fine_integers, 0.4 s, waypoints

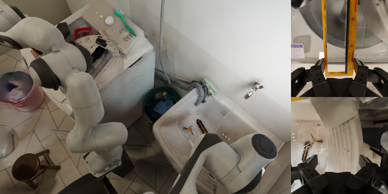R 327 -205 494, -2 -1 -100, -100 -3 2, 85. L 15 887 501, 12 -3 -99, 4 -100 4, 56. Camera 28 -81 1300, 30 35 -89, 76 -65 0
32707,-20517,49375,22335,-21774,-140,8497,1466,88680,50103,30987,670,1819,5638

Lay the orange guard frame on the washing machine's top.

32705,-20517,49373,22335,-21774,-141,8498,-3420,93195,41507,30641,1379,1600,1650
